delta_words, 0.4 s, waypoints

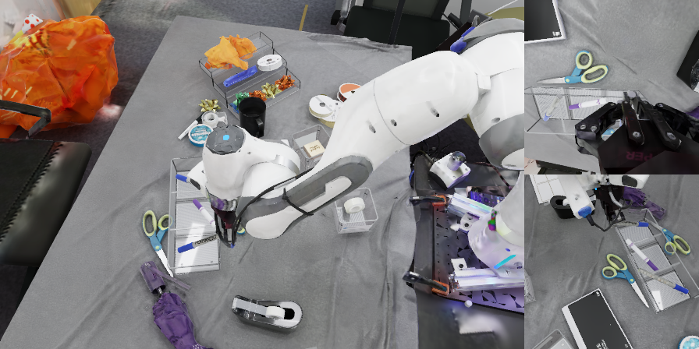R -79 904 463, -5 100 0, 10 0 -100, 13. Camera 1019, 0 82 57, 100 0 0

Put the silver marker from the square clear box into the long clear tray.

R left 8 down 27 away 2 ccw 1 tipleft 2 close 13
